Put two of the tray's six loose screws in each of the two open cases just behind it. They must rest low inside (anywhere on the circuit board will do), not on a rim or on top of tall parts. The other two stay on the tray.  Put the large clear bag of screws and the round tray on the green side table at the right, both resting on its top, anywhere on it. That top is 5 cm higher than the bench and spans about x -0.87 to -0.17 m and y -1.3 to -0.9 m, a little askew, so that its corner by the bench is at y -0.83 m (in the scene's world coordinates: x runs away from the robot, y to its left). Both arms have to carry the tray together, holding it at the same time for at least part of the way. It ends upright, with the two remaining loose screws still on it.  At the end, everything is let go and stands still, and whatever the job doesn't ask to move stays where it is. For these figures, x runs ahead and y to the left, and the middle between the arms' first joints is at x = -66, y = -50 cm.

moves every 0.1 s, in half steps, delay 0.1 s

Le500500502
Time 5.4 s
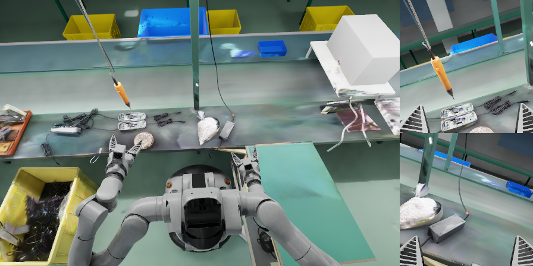C558 R559772391496537593594469516119e598723236 L411720381496536593596526495119e394728238

L504498504500502498500e498504504
L509496507501502494500e495508509
L513496511503504492500e495514515
L517492514503506490500e494518519
L518488518505508485500e488518525
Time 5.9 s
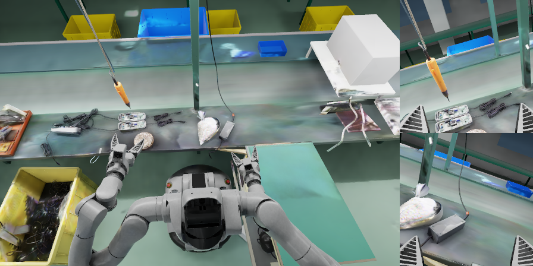C558 R559772391496537593594469516119e598723236 L414720383500535594597521492119e392730241

L524486522504508483500e487520529
L524484524504510483500e483522536
L531482527504512482500e482524542
L535482529504512480500e482524546
L539482530504514480500e483526550
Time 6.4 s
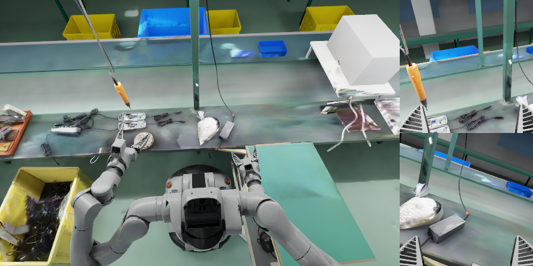C558 R559772391496537593594469516119e598723236 L422718389515531594598505482119e389735250

L543480534504516478500e481526556
L546478536504518478500e482524562
L548478538502518478500e480522568
L554480539500520478500e479518574
L560482538498520480500e481514576
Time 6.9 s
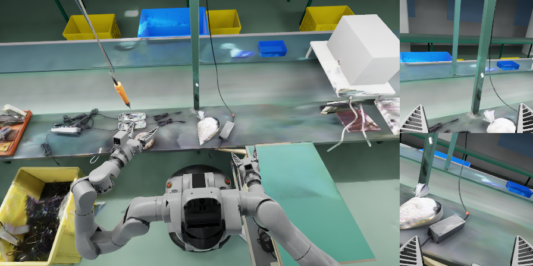C558 R559772391496537593594469516119e598723236 L436715398537526589593485466119e384741266

L564486538498522482500e483512578
L566486540496522482500e486510582
L570490539494522482500e486504586
L574494537492524485500e488498588
L576498537491524487500e490494587
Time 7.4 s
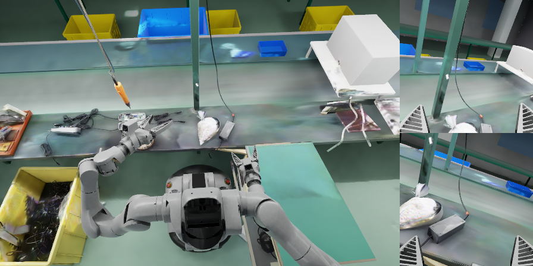C558 R559772391496537593594469516119e598723236 L456716407559525577580468449119e380742286

L574502537491522491500e493488589
L576510533489522495500e494482587
L575518531486520497500e495474589
L573526529484520500500e498470587
L569532527484518504500e500466582
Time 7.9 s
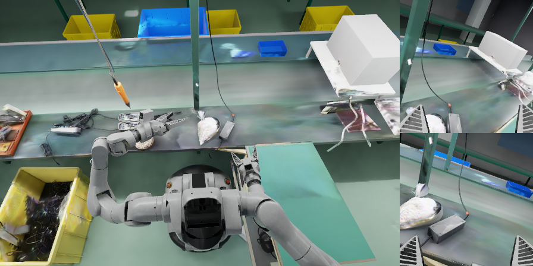C558 R559772391496537593594469516119e598723236 L477723414575531559566456440119e379738308

L563540526484516506500e502460578
L555550525483514508500e503456574
L545558526481512512500e505452572
L533564527481510514500e507448568
L519568526481506516500e506446562
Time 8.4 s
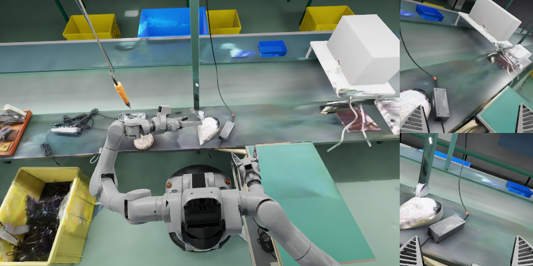C558 R559772391496537593594469516119e598723236 L492741418578547540562449440119e380728327

L504576524482504520500e507446556
L491580527482502522500e507444550
L476582524482500522500e508442545
L458582526482496524500e508444537
L442582528484492526500e507444533
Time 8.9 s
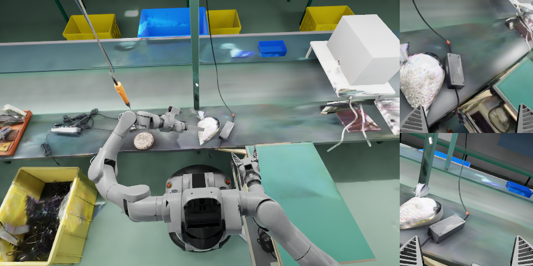C558 R559772391496537593594469516119e598723236 L490766422568568527570451448119e383715339

L430578527484492526500e507444527
L416572528486490523500e506446524
L404566527486488523500e504448518
L390562523486484525500e503450514
L382554522488484525500e503450510
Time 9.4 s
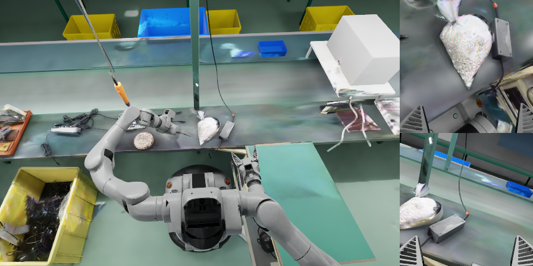C558 R559772391496537593594469516119e598723236 L468789425548586520584462463119e384702345

L377546518490484525500e503454508
L373538518492482525500e500456504
L369532513492482523500e500460502
L370522511492480521500e500462500
L372516506494482521500e500464500
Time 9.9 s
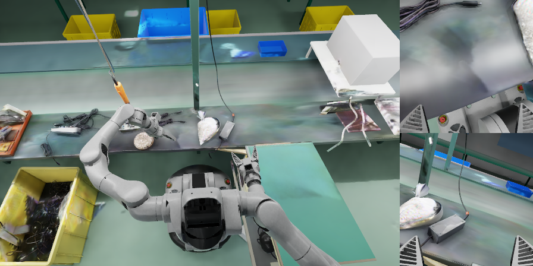C558 R559772391496537593594469516119e598723236 L436803426525595515595478480119e385693347

L375512500494482519500e500466496
L381506499496482517500e498470496
L387502497495484515500e497474494
L397498496497484514500e497476494
L405498489497486514500e497478494
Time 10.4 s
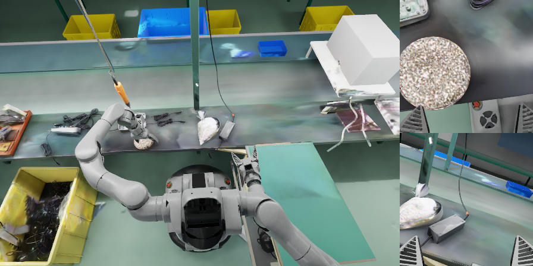C558 R559772391496537593594469516119e598723236 L406807422508599511600492495119e385686346

L417492492497486510500e497480494
L427492495499488508500e500484496
L443494489499492508500e497488494
L453492494499492506500e498490496
L464494498500494504500e500494498
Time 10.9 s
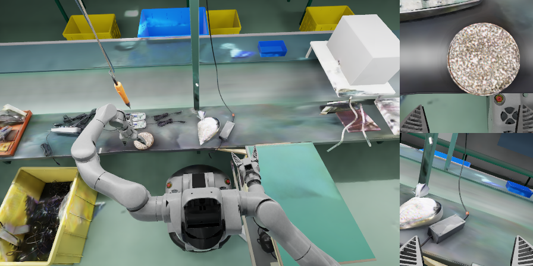C558 R559772391496537593594469516119e598723236 L389807420499600509600500504119e384683345

L480498496e500496498
L492498501e500498500
hold
hold
hold
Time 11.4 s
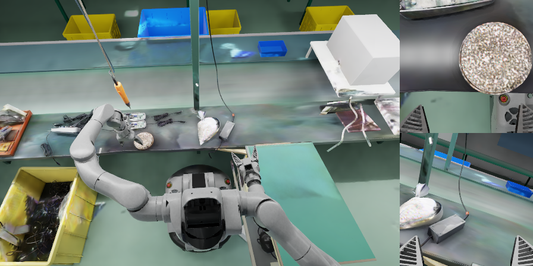C558 R559772391496537593594469516119e598723236 L387806419499600509600501505119e385682346

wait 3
L520506504
L541514506498498502500
L573526511
L594536515
L579530510
L557522505
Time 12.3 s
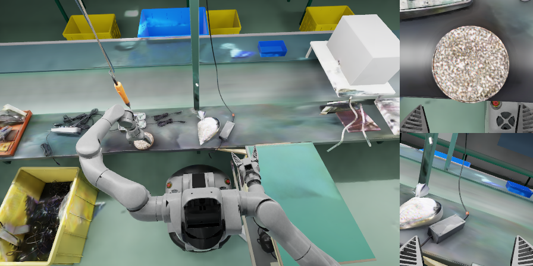C558 R559772391496537593594469516119e598723236 L403812423498600509600502506119e388683350

L528512501
L512506497
L504504496
L502504496
L502502496
L502502496
L502502496
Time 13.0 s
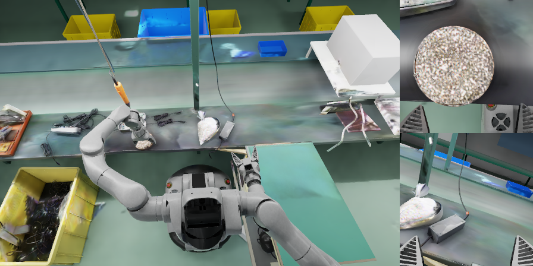C558 R559772391496537593594469516119e598723236 L406813423498600509600502506119e390684352

hold
hold
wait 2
L494502505500508500460
L487502511498514500460
L474504523496524500460
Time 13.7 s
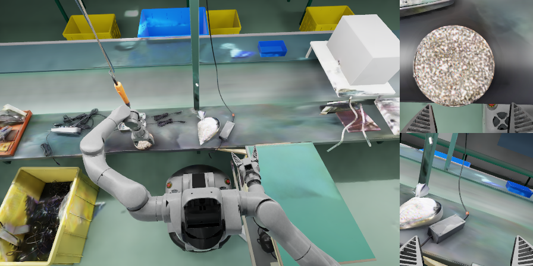C558 R559772391496537593594469516119e598723236 L405814424498600509600502501075e392685354

L467506529494532501460
L468514523490534499460
L472516523490532499479e573498551
L480516518494526501493e564496542
L487502531500520500500e551496529
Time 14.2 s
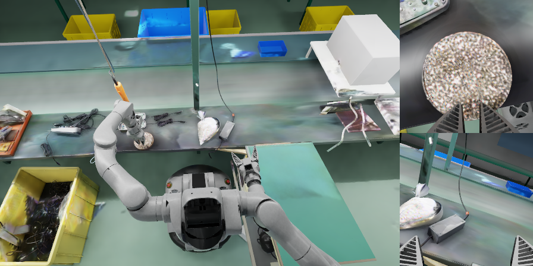C558 R559772391496537593594469516119e598723236 L396819427499600502597501475019e402686362

L499490530502510500500
L501492514
L499496506
L496496504
L496496504
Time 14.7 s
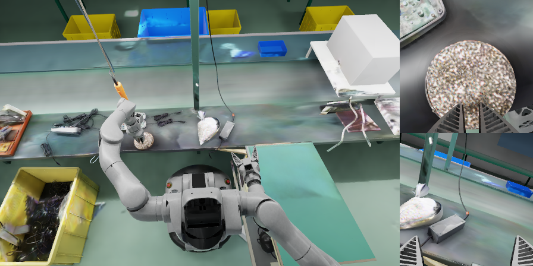C558 R559772391496537593594469516119e598723236 L396818431500600502596501471019e408686365

L496496502
L498498502
hold
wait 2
L501504508
L503508514
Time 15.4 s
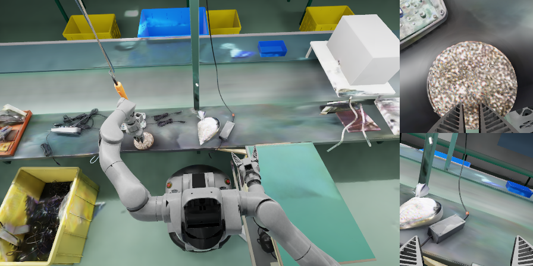C558 R559772391496537593594469516119e598723236 L396818432500600503596501471019e409687366

L505516514
L507518513
L505516508
L504514504
L502512500
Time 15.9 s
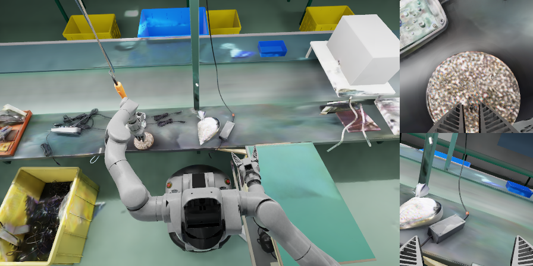C558 R559772391496537593594469516119e598723236 L397821435500600503596501471019e414690368

L502510498
L500508496500500500495
L500506498500500500495
L502504500500500500494e508496503
L504504500500500500495
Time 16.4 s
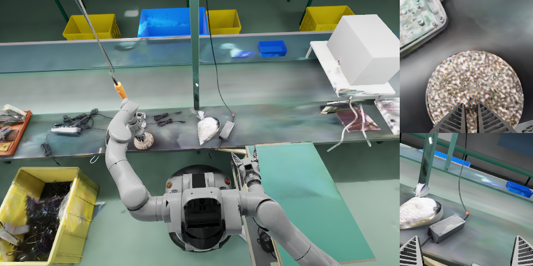C558 R559772391496537593594469516119e598723236 L396822435499600503596502471012e414691368

L500500500500500500495
L500500500500500500495
L500500500500500500495
hold
hold
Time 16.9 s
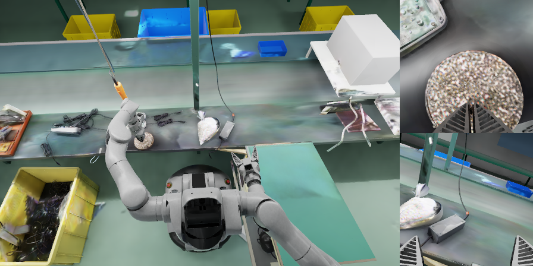C558 R559772391496537593594469516119e598723236 L396822435499600503596502471004e414691368

L500500500500500500509
L500500500500500500509
L500500500500500500508
hold
hold
hold
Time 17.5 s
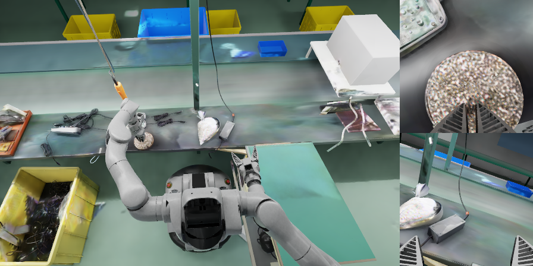C558 R559772391496537593594469516119e598723236 L396822435499600503596502471011e414691368

hold
L500502500500500500495
L500504500500500500495
L500502500500500500495
hold
L502504498
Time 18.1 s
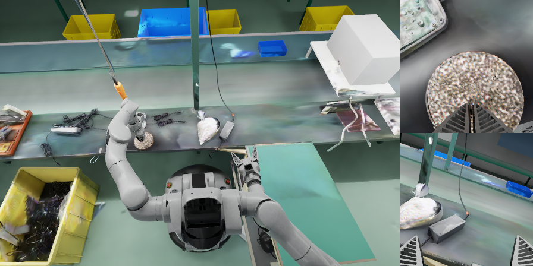C558 R559772391496537593594469516119e598723236 L396822435499600503596502471004e414690368

L502506498
L500506498500500500507
L500506498
L500484504
L501464508
L491452529516486498500
L478452546530472495500
L461466552540462494500
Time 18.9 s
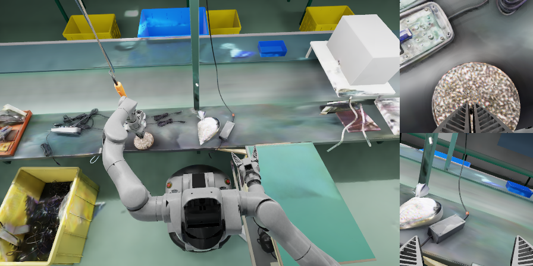C558 R559772391496537593594469516119e598723236 L396815441500599514598503479004e407687364

L454484565544458494500e396496426
L454498563542460494500e426512439
L454498567540466496500
L472502547528476495500
L482506526516484496500
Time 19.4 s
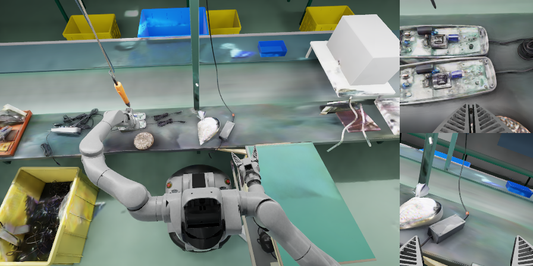C558 R559772391496537593594469516119e598723236 L386812458494589546599501510004e389687351

L493502513508492497500
hold
hold
L504500500
L504500500
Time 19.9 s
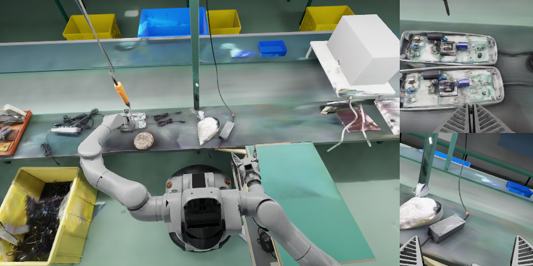C558 R559772391496537593594469516119e598723236 L385813459493587549599500514004e387689349

hold
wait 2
L500496518504498502500
L499494534508496503500
L498494564517494504500
L496496587522492504500
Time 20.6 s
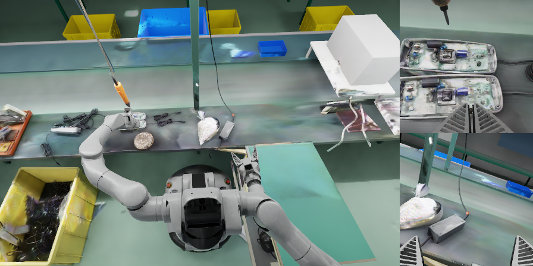C558 R559772391496537593594469516119e598723236 L384811467491584554599500517004e390692352

L498508599525492506500
L498520603525492506500
L503532576518496504500
L505540550510500503500
L504538526
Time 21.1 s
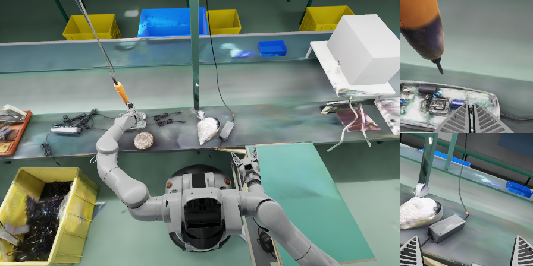C558 R559772391496537593594469516119e598723236 L383815488484572568597499523004e400701360

L505534514
L505520506500500502514
L504506502500500502510
L500500502500502500505
L500498502
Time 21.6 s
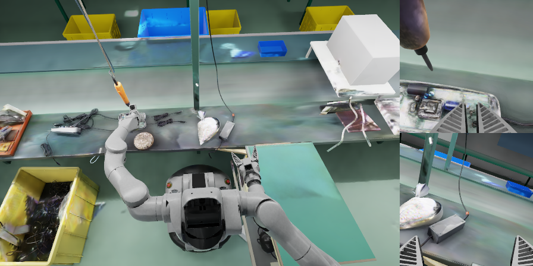C558 R559772391496537593594469516119e598723236 L384819490484572568597499523013e405706363

hold
hold
L503484492
L505466485
L496458462490514505506
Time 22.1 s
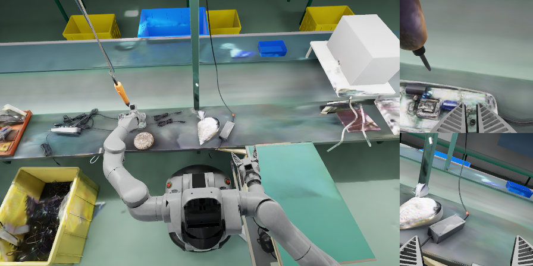C558 R559772391496537593594469516119e598723236 L385817488485572568597499522013e402703361

L494460438483528510506
L491474427477538510500
L490486423473544511500
L488492421469546513500
L490492423471546513500
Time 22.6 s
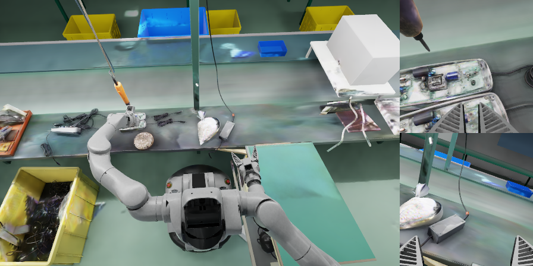C558 R559772391496537593594469516119e598723236 L384814468499585552598511485018e394691356

L491492425471546513500
L493494424471546513500
L493492426471546513500
L495494426471546513500
L496496440475542510500
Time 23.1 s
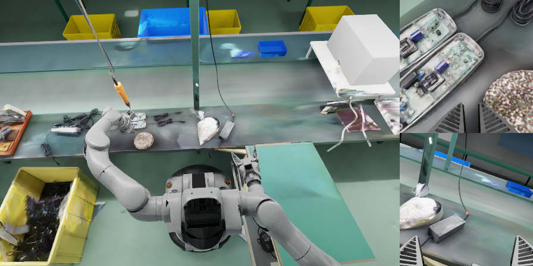C558 R559772391496537593594469516119e598723236 L382816446504597525581512442018e397684358

L499500448477540508500
L499504452477538510500
L500506456479536510500
L501504470484526506500
L500502480490518503500
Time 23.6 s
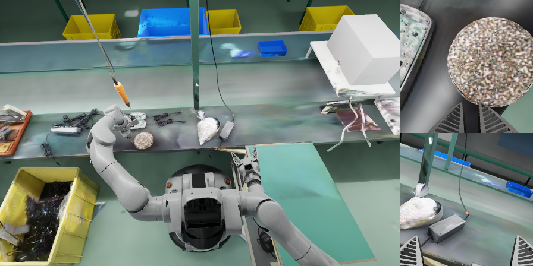C558 R559772391496537593594469516119e598723236 L381817433501600505558503419018e402684361

L499502488496510502500
L500500496
hold
L496498500
L496498500
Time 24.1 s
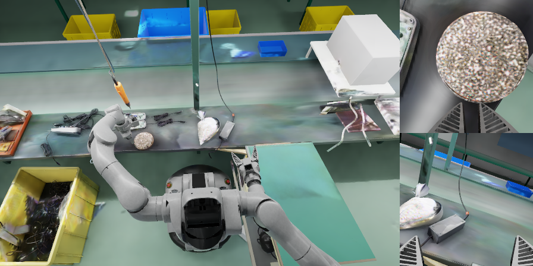C558 R559772391496537593594469516119e598723236 L381818431501600503555502416018e403684362

L496498500
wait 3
L502504502
L504510504498500500500
L509514505
L515516505
L512514501
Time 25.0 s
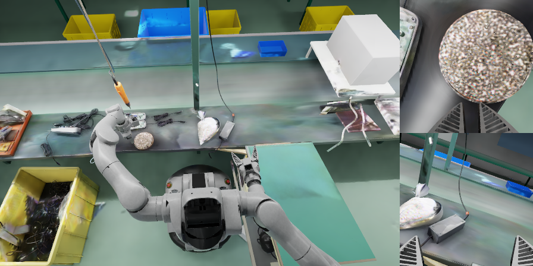C558 R559772391496537593594469516119e598723236 L381819433499600503554503416018e405686363

L512514499
L510510499
L508508499
L508506501500498498495
L510506501500498498495
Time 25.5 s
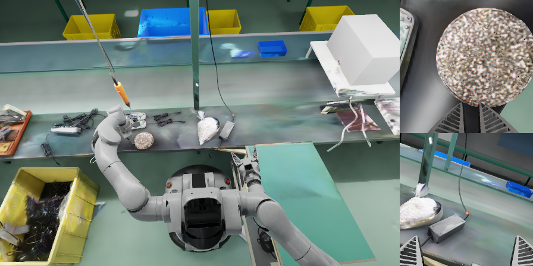C558 R559772391496537593594469516119e598723236 L381821433500600503554502416017e406687364

L508504501500498498494
L506502499500498498495
L506502499500500498495
L506504499500500498495
L506504499
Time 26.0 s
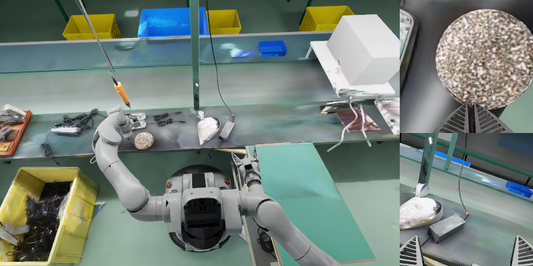C558 R559772391496537593594469516119e598723236 L382822433500600503554502416004e406688364

L506504499
L504486502
L503468506
L499458506500498498507
L494460505
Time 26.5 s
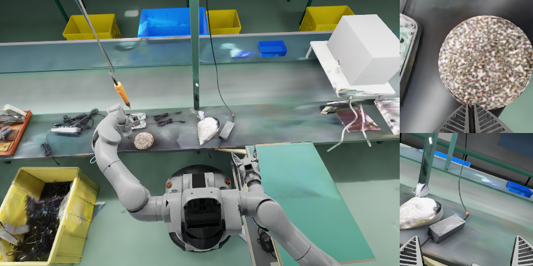C558 R559772391496537593594469516119e598723236 L382817434501600503554502416004e406686364

L496476500
L498492498
L498500496
L496500496
L496500496
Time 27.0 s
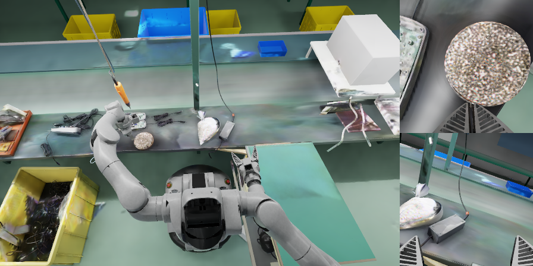C558 R559772391496537593594469516119e598723236 L382814435501600503555502416004e406684363

L497500494
L498500496
hold
hold
hold
